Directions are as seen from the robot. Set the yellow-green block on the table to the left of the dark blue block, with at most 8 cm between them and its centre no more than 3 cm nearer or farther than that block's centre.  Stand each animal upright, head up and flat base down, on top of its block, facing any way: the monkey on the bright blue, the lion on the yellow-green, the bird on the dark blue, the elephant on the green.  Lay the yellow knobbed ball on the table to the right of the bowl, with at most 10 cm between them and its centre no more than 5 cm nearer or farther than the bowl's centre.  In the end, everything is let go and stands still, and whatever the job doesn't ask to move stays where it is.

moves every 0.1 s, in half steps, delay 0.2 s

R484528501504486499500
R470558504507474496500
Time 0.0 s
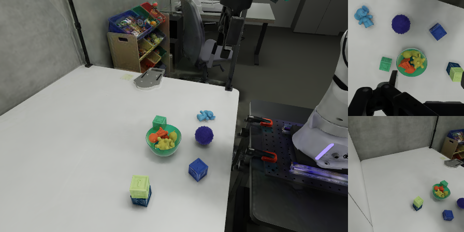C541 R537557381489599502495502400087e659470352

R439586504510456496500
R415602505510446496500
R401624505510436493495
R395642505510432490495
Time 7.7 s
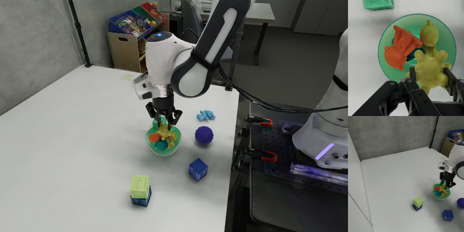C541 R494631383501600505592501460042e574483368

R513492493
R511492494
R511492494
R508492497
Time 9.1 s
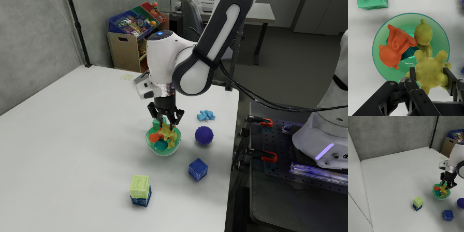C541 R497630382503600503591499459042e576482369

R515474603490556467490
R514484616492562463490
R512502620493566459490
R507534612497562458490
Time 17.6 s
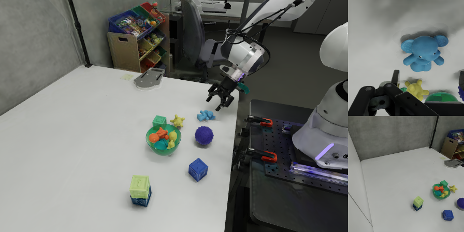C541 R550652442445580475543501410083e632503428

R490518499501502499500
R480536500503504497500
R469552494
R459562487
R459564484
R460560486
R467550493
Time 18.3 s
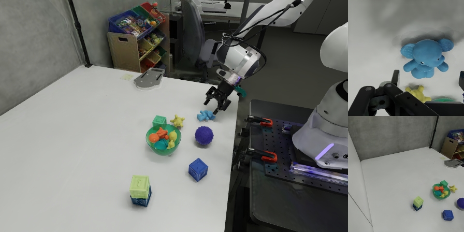C541 R546659440446581476543502410083e630509432

R472540497
R479528501501500501500
R483520503
R487508499
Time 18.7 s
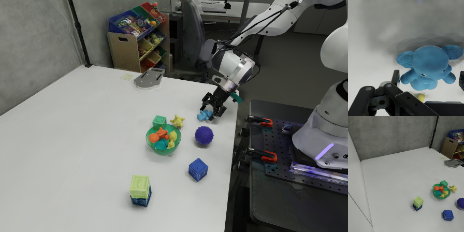C541 R542665438446581476543501410083e628517435

R490500493499500501500
R493496493
R494496497
R494496497
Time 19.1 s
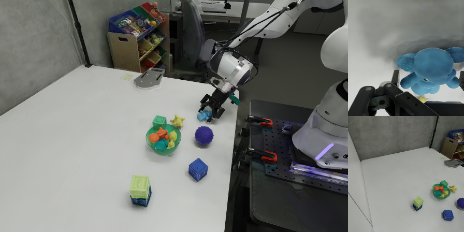C541 R541666437446581475543501410083e627519436

R494494497
R494494497
R494494497
R494496497
R494496497
R494496497
R496496499499500501460
R499496499499500501460
R500498500499500501460
R501498501497500500460
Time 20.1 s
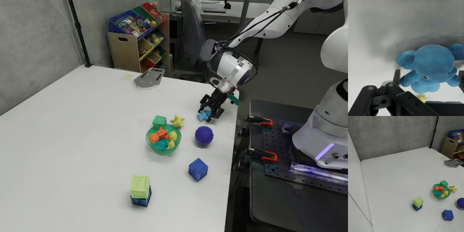C541 R540666437446580475543501410075e627519436

R503498500497500500460
R503498500499500501460
hold
hold
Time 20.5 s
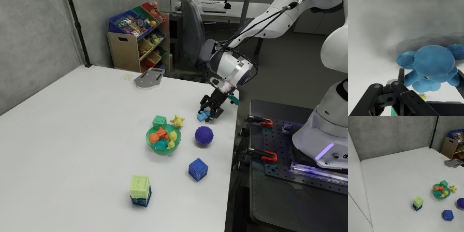C541 R540666437446580475543501410069e627519436

hold
hold
R503486494497502500490
R501474490496504499490
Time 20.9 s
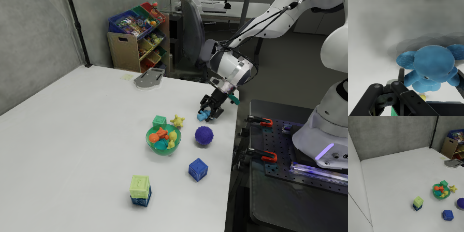C541 R540666437445580475543501410069e628519436

R501452490
R501432493
R506416497
R508408497
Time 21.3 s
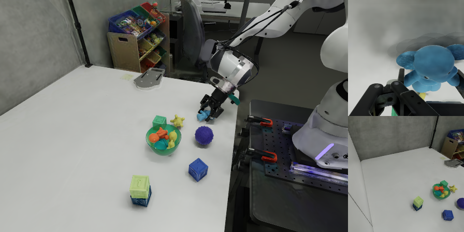C541 R539664436444579474541499409069e628517435

R511430500503498497490
R511456503506496497490
R511476500504496496490
R507486499
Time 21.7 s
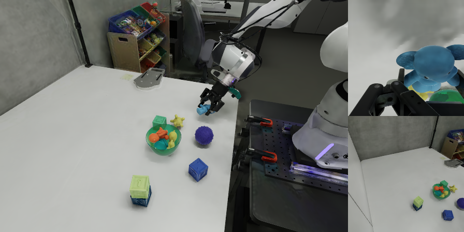C541 R539654437444579474542500409069e629509432

R506490497
R504490499
R504490499
R506490500
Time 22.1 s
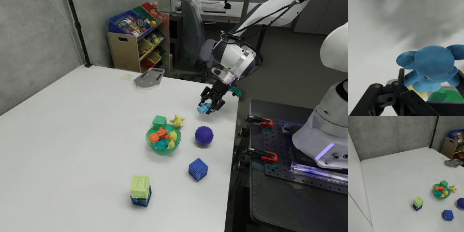C541 R539653437444579474543500410069e629507431

R504492499
R503494500
R501496499
hold
hold
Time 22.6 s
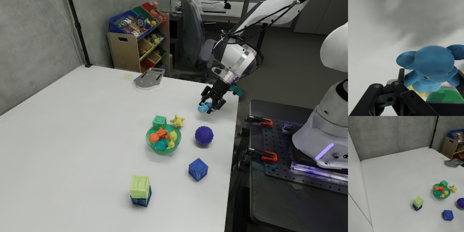C541 R540652437445580474543501410069e629506430

hold
R501504501
R501504501
R500504503
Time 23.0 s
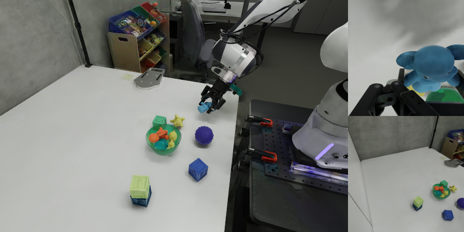C541 R540651437446580474543501410069e628505429

hold
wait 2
R489496506490514499490
R479490510482528496490
R463484506469542494490
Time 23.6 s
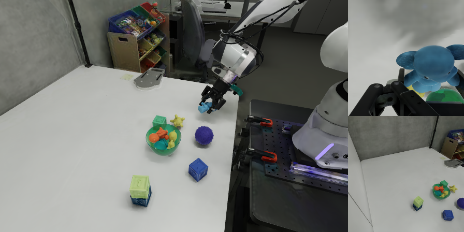C541 R540652437446580474542499409069e627505429

R452480500460550491490
R443476494452556489490
R439474490446562486490
R439474490443564483490
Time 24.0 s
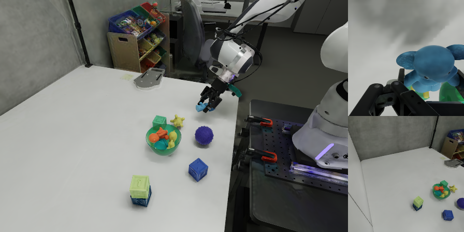C541 R534650436443577473519480404069e624504429

R441476491442564481490
R443478491441564480490
R445480493439564479490
R446480491439564479490
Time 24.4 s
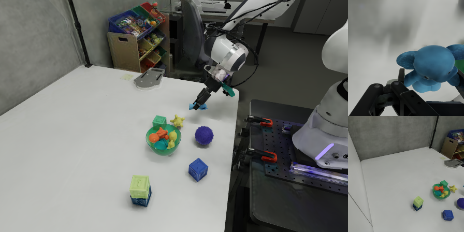C541 R526646434440574469490455411069e618503428

R446480491438562477490
R446482489436562479490
R448482490435562477490
R449484489434560476490
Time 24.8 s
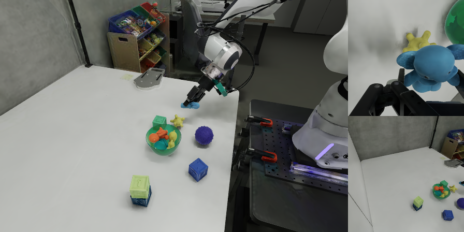C541 R515642431437569466456431442069e611501425

R449484489434560473490
R449488486432558471490
R449492483431558470490
R451496479428556470490
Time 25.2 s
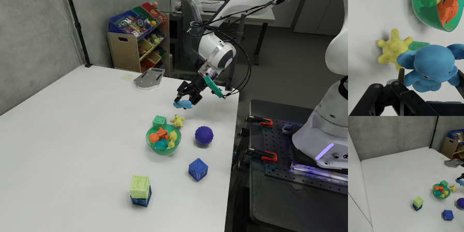C541 R506639428434565462436425484069e605501424

R452500477428556470490
R452500480427556469490
R451500484427556469490
R451500487428554467490
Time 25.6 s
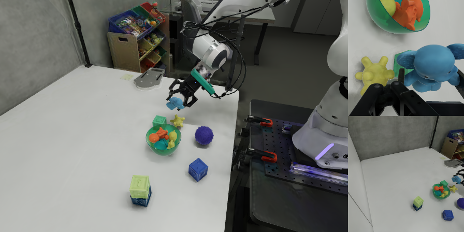C541 R499636425432561458428435523069e600501422

R449502489428552467490
R451510490429548469490
R453518490432546469490
R462530493442540473490
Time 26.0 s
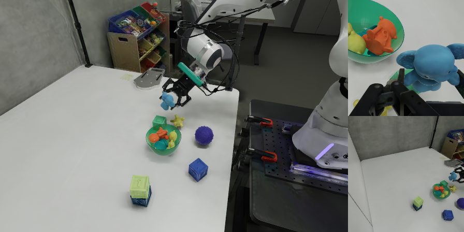C541 R491633422430556456430462561069e596502420

R469540494452534477490
R480558500465526481490
R490572507475520486490
R499588513486512491490
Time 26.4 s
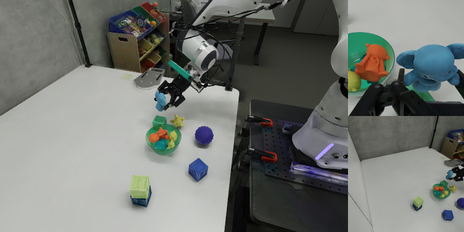C541 R484633420429553454441491580069e592505420

R503596514496506496490
R506588511
R504576507
R504564504503500500490
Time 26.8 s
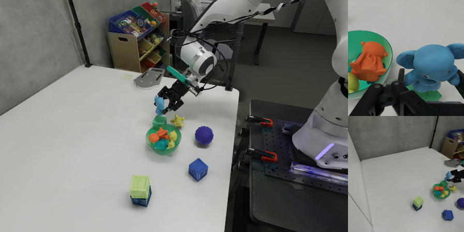C541 R484641421429553454444496583069e590510422

R503554503
R503538497501500499490
R503526492499500499490
R504524493
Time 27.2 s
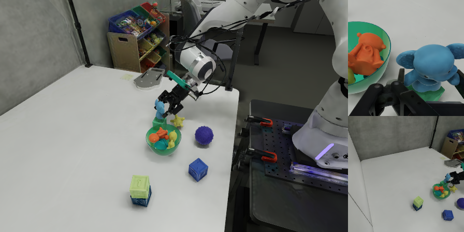C541 R483645421429553454444496583069e588514423

R506524494
R508524497
R508524497
R510524499
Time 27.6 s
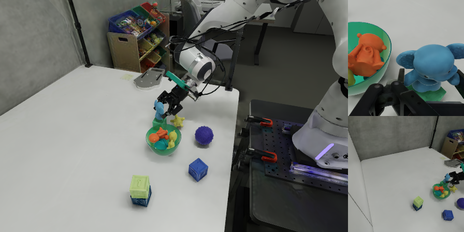C541 R483645420429553454443496582069e588515423

R508524500
R507520501
R504514504
R501506504
R500500506
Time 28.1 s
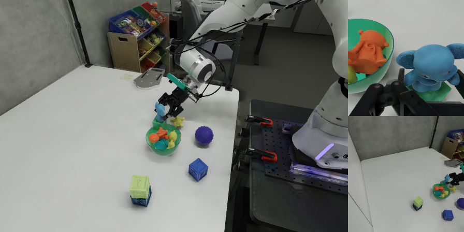C541 R484648420429553453444498583069e588516424

R501498504
hold
hold
hold
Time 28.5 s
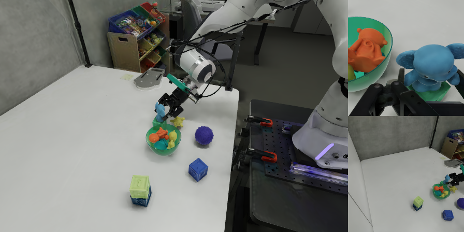C541 R484649420429553454444497583069e588517424

R500498497
R500498497
R501498496
R501498496
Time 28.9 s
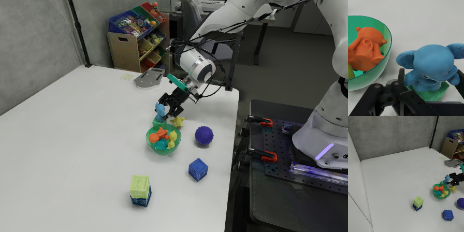C541 R484649421429553454444497583069e588517424

R501498496
R501500496
R503500497
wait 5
R500500500500500500518
R500500500500500500518
R500500500500500500518
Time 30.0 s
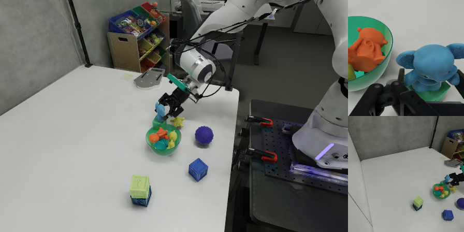C541 R484648420429553454444497583069e588517425

R500500500500500500512
hold
hold
hold
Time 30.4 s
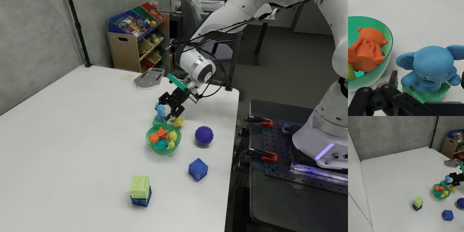C541 R484648420429553454444497583087e589516425

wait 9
R518486507500498500500
R535472516499496499500
R549450524
R556430528
R559414526
R561406519
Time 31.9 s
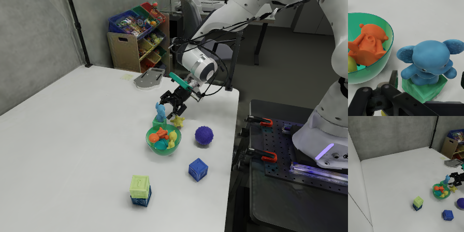C541 R488646424429553454443495582087e591513425

R549416504503496494500
R540428492509494489500
R524440470511492489500
R510450456513490487500
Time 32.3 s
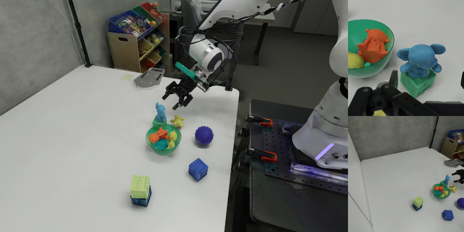C541 R494635427429554455443494582087e596504422

R497462435518488487500
R486470418523486486500
R478476387530478482500
R474478363535472479500
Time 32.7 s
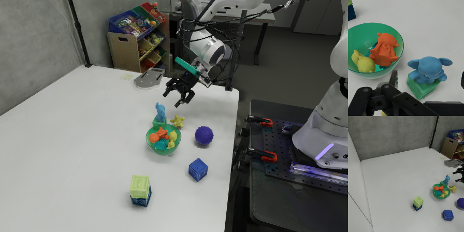C541 R495631422434559454438490578087e595497416

R468480343538468476495
R465480334541464476495
R465480334538464476494
R464482339537462477500
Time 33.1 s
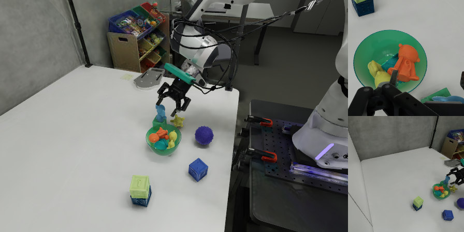C541 R490630401447572456425485565084e588491405

R460480337533462479500
R454478334528460477500
R461494336526458475495
R465508334524458473495
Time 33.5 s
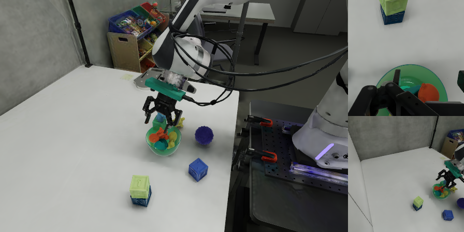C541 R484628373465585460411484543080e578487387

R469516350520460472500
R469520370517462472500
R466524404513468476500
R468528431510474479500
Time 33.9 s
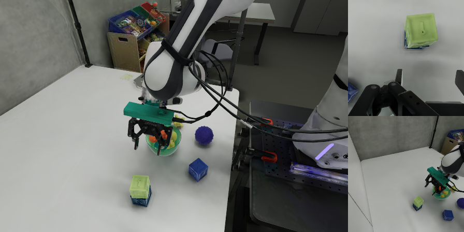C541 R480629344487593466402492516075e570487369

R472522466506484486500
R477512489503494492500
R483506500500498494500
R489500503
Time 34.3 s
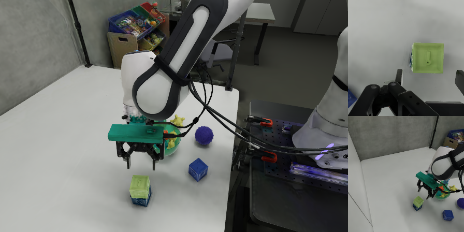C541 R477632334496595469400498504075e566490362

R492498500
R493500499
R493500499
R493500499
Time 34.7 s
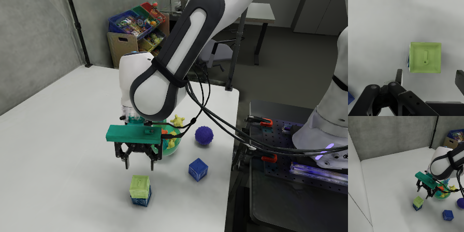C541 R476632335496595469400498504075e565491362

R493500499
R494502497
R497502497
hold
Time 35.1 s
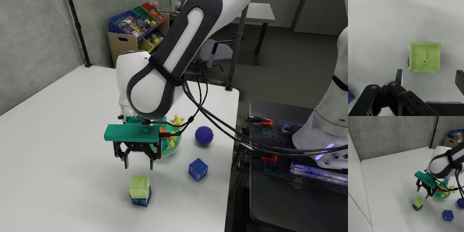C541 R476631335498595469400499504075e565492362

hold
hold
hold
hold
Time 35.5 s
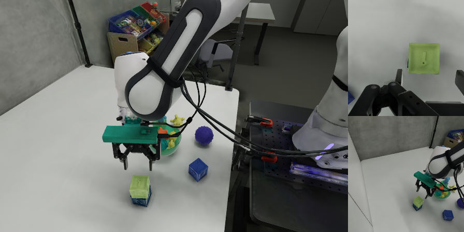C541 R475632335499595469400500504075e564493361

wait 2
R494518491500502503500
R487536484499502504500
R487556479
R483572474499504507500
R483574472499504507500
R483570472499504507500
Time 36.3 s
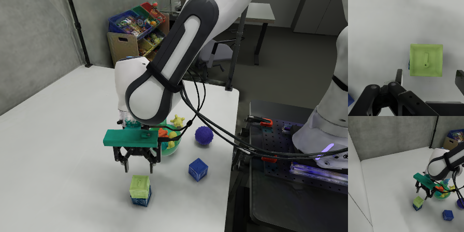C541 R476636334499595469400501504075e563495361

R483556474497504506500
R482542479497504506500
R482530482497504506500
R482522484497504506500
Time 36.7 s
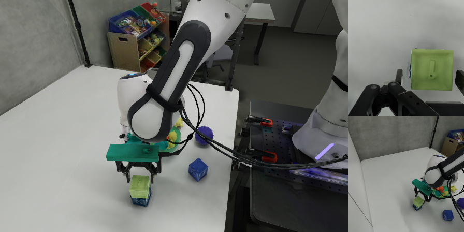C541 R476645331500595470400501504075e558501360

R490512487497504506500
R497506492497502503500
R499502493497502503487
R497500492499502504487
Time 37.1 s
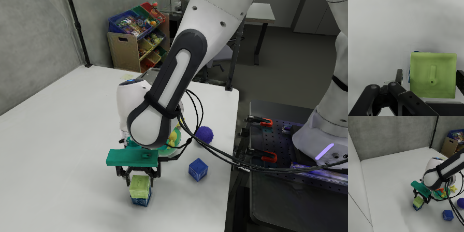C541 R476648330500595470400501504075e557503359

R497500492499502504489
R497500492
R497500494
R497500494
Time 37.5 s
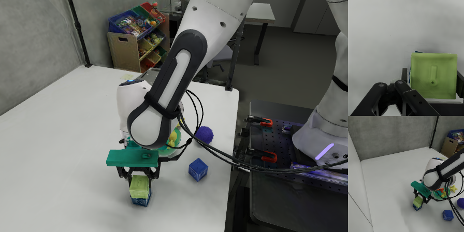C541 R476649330500595470400501503062e557503359

R497500494
R499500496
R501502496
hold
R503502500500500500460
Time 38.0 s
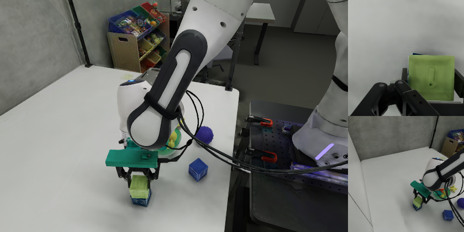C541 R475648329498595469400500505062e557503359

R501500501500498500460
R500500503500498500460
R501500501500498500460
R501500501500498500460
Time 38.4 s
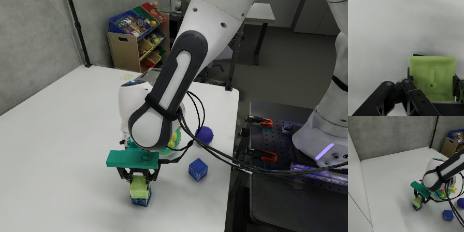C541 R475649329498595469400500505048e557503359

R501500501499498499460
hold
hold
hold
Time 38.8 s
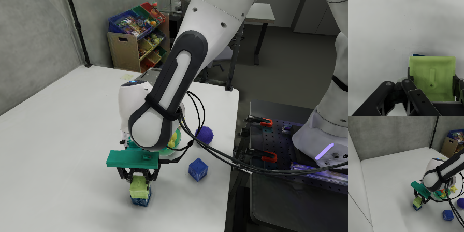C541 R475649329498595469400499505048e557503359

hold
R504486501
R507474501500502497490
R508452503
R508430503500500497490
R511414503
R513406504
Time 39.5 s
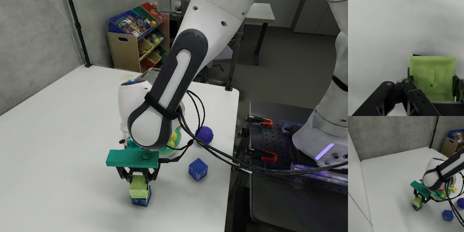C541 R475646329498595469400499504048e558501359

R511428506
R508452506
R511474506503506497490
R511488506503506497490
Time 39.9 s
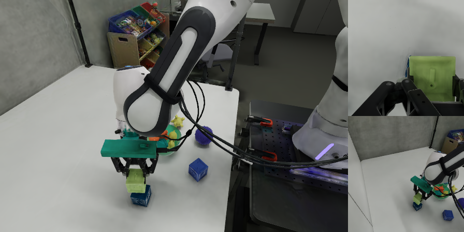C541 R474636328498595468400499502048e561497359

R511490506501506496490
R507488504501506499490
R504488504501506499490
R504488504501506499490
